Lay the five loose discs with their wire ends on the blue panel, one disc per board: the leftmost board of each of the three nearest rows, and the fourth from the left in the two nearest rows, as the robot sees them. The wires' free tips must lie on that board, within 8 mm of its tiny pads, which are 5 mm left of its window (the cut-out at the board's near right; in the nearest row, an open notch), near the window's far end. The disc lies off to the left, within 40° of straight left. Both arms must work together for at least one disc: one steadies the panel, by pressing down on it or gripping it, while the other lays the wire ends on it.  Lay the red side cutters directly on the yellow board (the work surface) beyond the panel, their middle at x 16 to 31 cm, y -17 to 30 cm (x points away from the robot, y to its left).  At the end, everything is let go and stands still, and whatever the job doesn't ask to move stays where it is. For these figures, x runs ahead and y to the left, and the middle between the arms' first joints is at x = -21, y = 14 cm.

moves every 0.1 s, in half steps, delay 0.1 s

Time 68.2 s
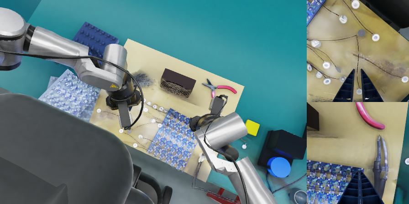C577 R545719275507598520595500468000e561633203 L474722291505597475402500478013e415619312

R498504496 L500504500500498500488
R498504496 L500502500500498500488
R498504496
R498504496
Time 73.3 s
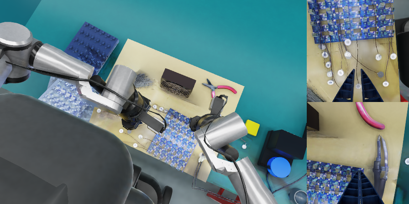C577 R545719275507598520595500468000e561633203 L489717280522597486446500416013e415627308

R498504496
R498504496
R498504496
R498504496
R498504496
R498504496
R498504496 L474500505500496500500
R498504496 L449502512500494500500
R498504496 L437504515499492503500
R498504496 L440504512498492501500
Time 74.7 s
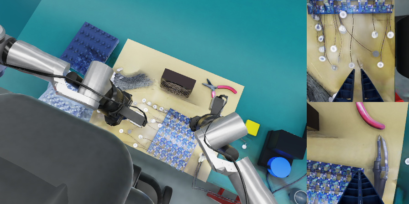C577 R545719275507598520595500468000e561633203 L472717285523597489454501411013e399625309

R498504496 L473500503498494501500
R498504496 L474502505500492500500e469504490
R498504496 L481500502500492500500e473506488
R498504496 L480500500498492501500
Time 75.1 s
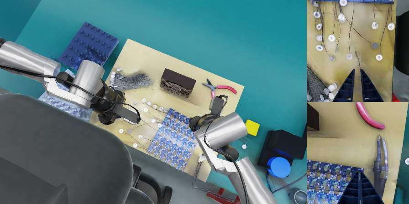C577 R545719275507598520595500468000e561633203 L467718286523597489458500409013e394625308

R498504496 L486500502500492500500
R498504496 L486500504500492500500
R498504496 L487500501499492498500
R498504496 L487500501499492498500
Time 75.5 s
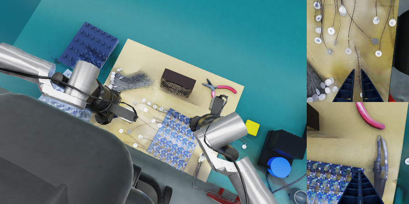C577 R545719275507598520595500468000e561633203 L465718287524597491463500407013e391625307

R498504496 L491500500
R498504496 L492498501500496500500
R498504496 L490498502500494500500
R498504496 L491500500
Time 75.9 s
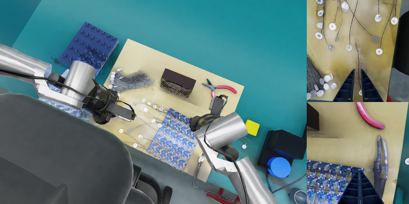C577 R545719275507598520595500468000e561633203 L463718287524597492467500406013e389624307

R498504496 L496500500
R498504496
R498504496
R498504496
R498504496
R498504496
R498504496
R498504496
R498504496 L501508497
R498504496 L500518496
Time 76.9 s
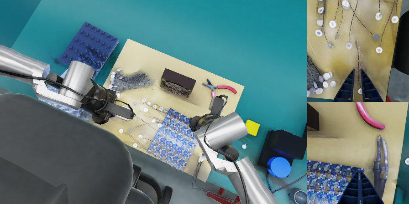C577 R545719275507598520595500468000e561633203 L462718287524597492467500406013e388625306

R498504496 L500522496
R498504496 L499522498
R498504496 L500518500
R498504496 L499512498
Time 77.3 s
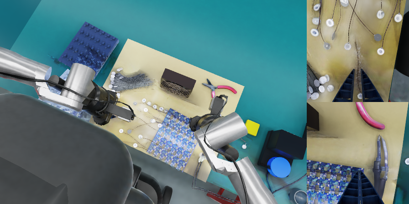C577 R545719275507598520595500468000e561633203 L462722287524597492468500405013e388626305

R498504496 L501506497500500500488
R498504496 L499504498500500500488
R498504496
R498504496
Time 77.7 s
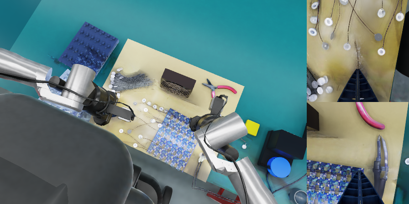C577 R545719275507598520595500468000e561633203 L462722287525597492468500405000e389627305

R498504496
R498504496
R498504496 L500494500
R498504496 L500484500
R498504496 L512464497
R498504496 L525452497
R498504496 L523468498
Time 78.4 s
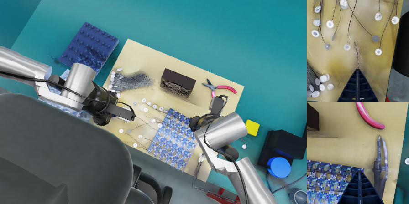C577 R545719275507598520595500468000e561633203 L464717286524597492468500405000e389625306

R498504496 L511488500
R498504496
R498504496
R498504496
R498504496
R498504496
R498504496
R498504496 L524500485500516500500
R498504496 L550500469500530500500
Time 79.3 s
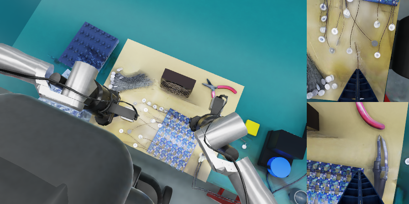C577 R545719275507598520595500468000e561633203 L466715286524597491465500406000e392625307

R498504496 L562498459500530500500
R498504496 L561500461500526500500
R498504496 L561502461500526500500
R498504496 L560504462500530500500
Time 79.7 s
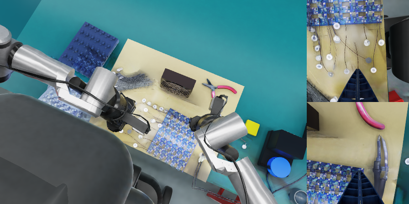C577 R545719275507598520595500468000e561633203 L480715277522597486445500417000e407628308

R498504496 L556504464500532500500e570516486
R498504496 L534504478501520502500e543514487
R498504496 L518518487500506500500
R498504496 L511532495
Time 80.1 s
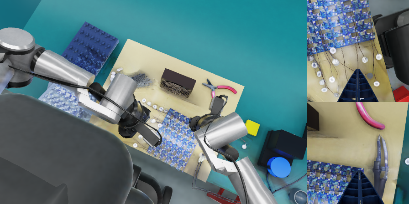C577 R545719275507598520595500468000e561633203 L487716272519597483433500426000e417630306

R498504496 L504532494
R498504496 L500526496
R498504496 L501518497
R498504496 L501512497
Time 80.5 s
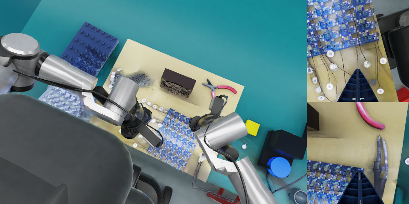C577 R545719275507598520595500468000e561633203 L488721272519597483433500426000e418632304

R498504496 L501506497500502500514
R498504496 L499504498500502500513
R498504496 L499504498500500500509
R498504496
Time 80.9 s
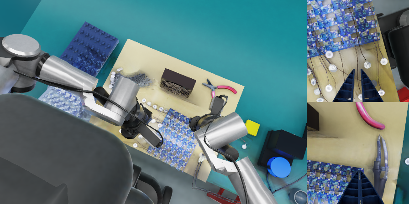C577 R545719275507598520595500468000e561633203 L488722272519597483432500426012e418633304

R498504496
R498504496
R498504496 L501494497
R498504496 L501486497
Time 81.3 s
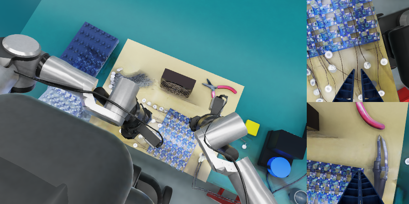C577 R545719275507598520595500468000e561633203 L488722272519597483433500426012e418632304

R498504496 L502472499
R498504496 L500462504
R498504496 L500474504
R498504496 L502492504
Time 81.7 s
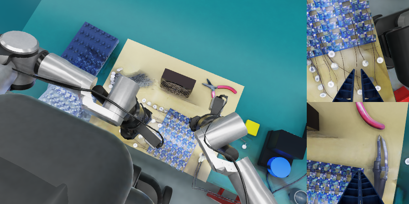C577 R545719275507598520595500468000e561633203 L488717271519597483433500426012e418631305

R498504496 L499498503
R498504496
R498504496
R498504496
R498504496
R498504496
R498504496
R498492496 L500486500500500500538
R498480496 L500472500500500500538
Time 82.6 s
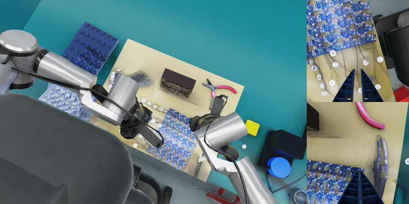C577 R545719275507598519595500468000e562632203 L488716271519597483433500426027e418630306

R505454496500502500540 L503452501500502500523
R510434498500502500540 L501438502500500500505
R519426498502500499539 L503436503
R524428496502498499520 L503442501
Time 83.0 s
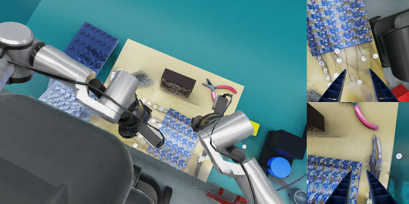C577 R546708274506598519594500467043e565628202 L488704271518597483433499426049e418626309

R517458494499500498507 L503468501e507472515
R507486501 L503490501e504482509
hold
hold
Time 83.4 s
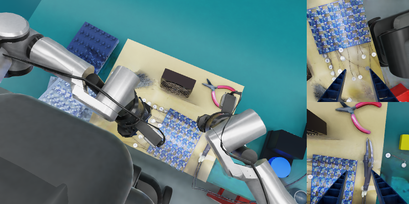C577 R549702273507598519594500467050e567624201 L488700272519597483433500426049e419622311

hold
hold
hold
hold
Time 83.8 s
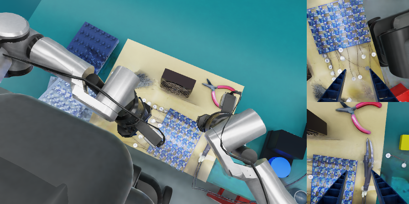C577 R549702273507598519594500467050e567624201 L488700272519597483433500426049e419622311

hold
hold
hold
hold
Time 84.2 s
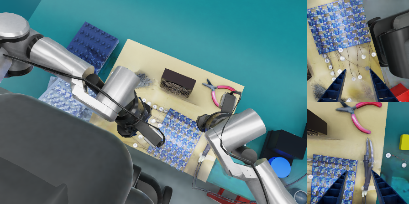C577 R549702273507598519594500467050e567624201 L488700272519597483433500426049e419622311

hold
hold
hold
hold
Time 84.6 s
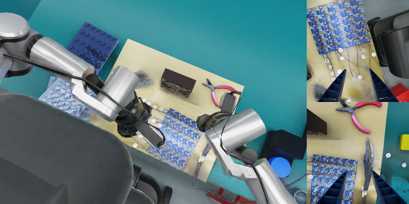C577 R549702273507598519594500467050e567624201 L488700272519597483433500426049e419622311

done
